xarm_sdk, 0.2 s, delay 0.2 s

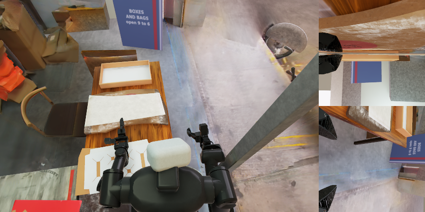R 494 -234 125, 82 11 -56, 15 -99 2, 92. L 599 338 63, 98 13 -13, 13 -1 99, 2. Camera -113 19 1376, 54 1 -84, -1 -100 -1
right.set_servo_cartesian([494.0, -233.6, 124.6, 178.3, -56.2, 10.0])
right.set_gripper_position(850)
left.set_servo_cartesian([599.0, 337.8, 63.1, 97.3, -1.3, 97.4])
left.set_gripper_position(23)

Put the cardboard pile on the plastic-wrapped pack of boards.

left.set_servo_cartesian([600.7, 337.6, 66.7, 104.7, -0.5, 97.1])
left.set_gripper_position(277)
